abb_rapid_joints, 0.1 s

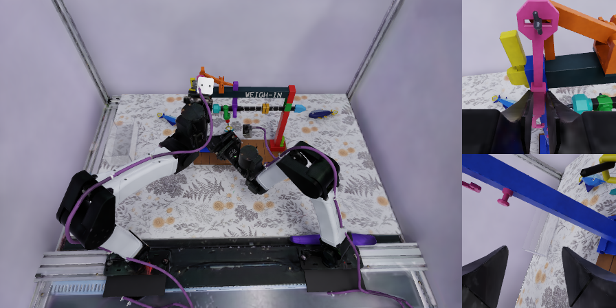R joints 45 122 53 74 8 63, 384 88 145, 80 60 8, 33 -32 -89, 60. L joints -39 85 61 25 -38 9, 417 108 314, 100 -2 2, -2 -99 -14, 14. Camera -199 42 899, 57 -4 -82, -3 -100 2
T_ROB_R: MoveAbsJ [44.9,122.3,53.0,73.5,7.9,62.7], vmax, fine, tool0;
T_ROB_R: g_MoveTo 60.2;
T_ROB_L: MoveAbsJ [-39.1,84.8,60.9,24.8,-38.0,9.1], vmax, fine, tool0;
T_ROB_L: g_MoveTo 14.3;

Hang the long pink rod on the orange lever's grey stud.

T_ROB_R: g_MoveTo 60.4;
T_ROB_L: MoveAbsJ [-38.6,85.0,58.2,27.2,-37.1,7.9], vmax, fine, tool0;
T_ROB_L: g_MoveTo 0.0;
